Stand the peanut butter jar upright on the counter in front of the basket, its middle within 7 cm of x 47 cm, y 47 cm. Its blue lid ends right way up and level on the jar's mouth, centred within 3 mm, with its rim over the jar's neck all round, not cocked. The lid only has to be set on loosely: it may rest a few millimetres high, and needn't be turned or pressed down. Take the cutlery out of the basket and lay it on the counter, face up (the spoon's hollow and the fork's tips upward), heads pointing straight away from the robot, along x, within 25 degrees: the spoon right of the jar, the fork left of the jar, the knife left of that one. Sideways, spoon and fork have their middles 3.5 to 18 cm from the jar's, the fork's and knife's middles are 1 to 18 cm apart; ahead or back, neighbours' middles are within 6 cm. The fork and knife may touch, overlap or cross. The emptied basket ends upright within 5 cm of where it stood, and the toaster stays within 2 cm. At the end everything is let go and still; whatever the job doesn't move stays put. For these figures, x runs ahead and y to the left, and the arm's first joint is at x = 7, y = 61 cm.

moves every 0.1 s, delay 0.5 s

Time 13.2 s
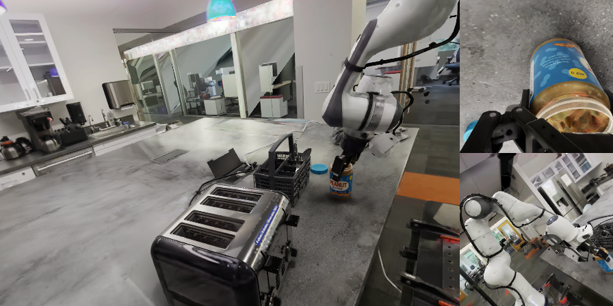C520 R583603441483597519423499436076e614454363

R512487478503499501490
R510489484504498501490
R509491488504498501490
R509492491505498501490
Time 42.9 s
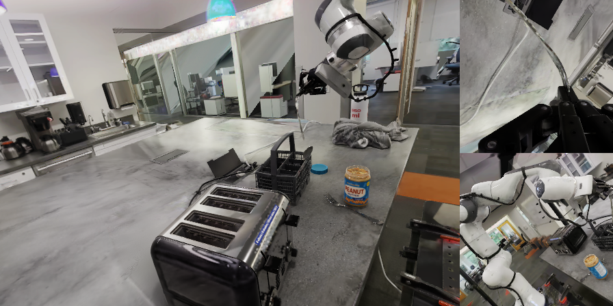C520 R561534491443558558427431496002e622449356

R477510464489498497498
R482510465490499498498
R485510460490499497498
R489510456489500496498
R488511451488500495498
R492507457491500496498
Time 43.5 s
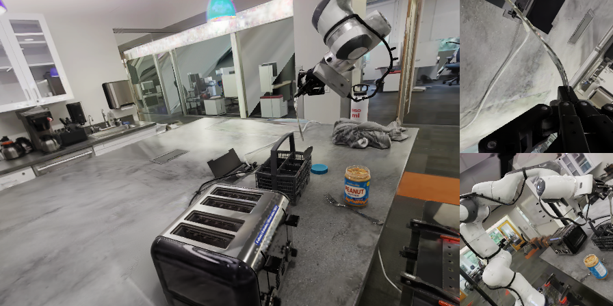C520 R558535490443560555427432497002e622449356

R493509455491499495498
R495512453490499494498
R494516448488499492498
R496513455490499494498
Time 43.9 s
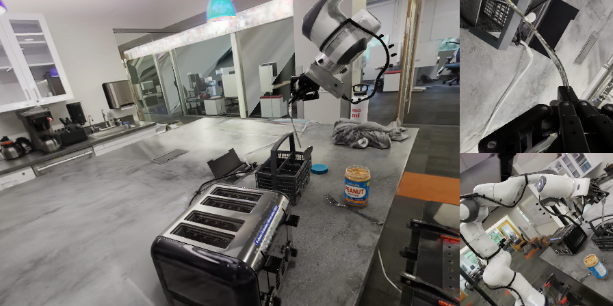C520 R551539481444568547424435503002e621449354

R499515455491499492498
R501517454490499490498
R502521450490499488498
R504515459492500492498
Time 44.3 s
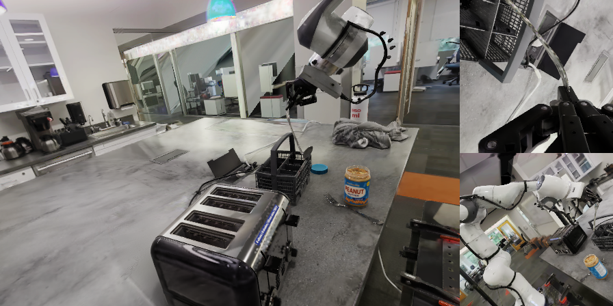C520 R546543471448576539420441508002e622448351

R508517460493500490498
R512521460493500487498
R514522460493499486498
R517525460494499484498
